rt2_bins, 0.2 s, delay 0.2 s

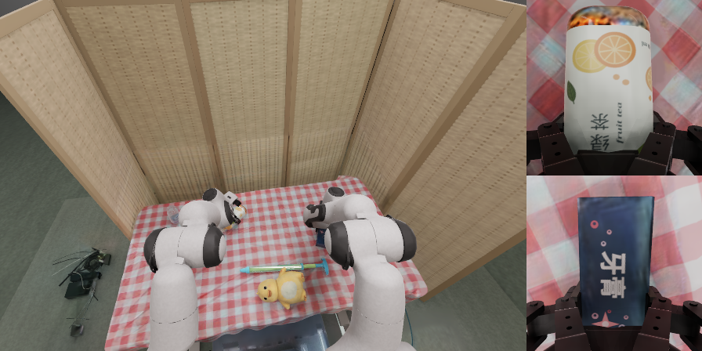R 582 -311 22, 0 0 -100, -30 -95 0, 45. L 689 163 21, 23 -21 -95, -69 -73 0, 52. Camera -47 25 1131, 69 -3 -72, -5 -100 -1

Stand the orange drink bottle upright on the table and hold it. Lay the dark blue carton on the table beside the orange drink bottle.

0 128 128 128 128 128 128 240 128 128 128 128 128 128 220
